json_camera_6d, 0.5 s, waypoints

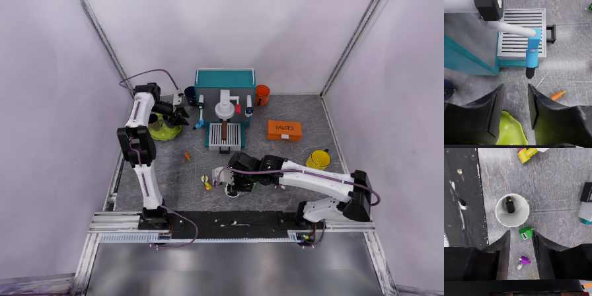R 66 145 842, -45 33 83, -6 -94 34, 35. L -166 -136 980, 87 20 46, 2 90 -44, 36. Camera 951, -1 -50 -87
{"right": {"position": [0.066, 0.145, 0.842], "rotation": [-0.890, -0.107, -0.443, -0.058, -0.937, 0.344], "gripper": 0.035}, "left": {"position": [-0.166, -0.136, 0.980], "rotation": [0.496, -0.389, -0.777, 0.023, 0.900, -0.435], "gripper": 0.036}}

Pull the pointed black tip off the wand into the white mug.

{"right": {"position": [0.066, 0.145, 0.842], "rotation": [-0.890, -0.107, -0.443, -0.058, -0.937, 0.344], "gripper": 0.036}, "left": {"position": [-0.164, -0.118, 0.967], "rotation": [0.479, -0.435, -0.762, -0.012, 0.865, -0.501], "gripper": 0.036}}
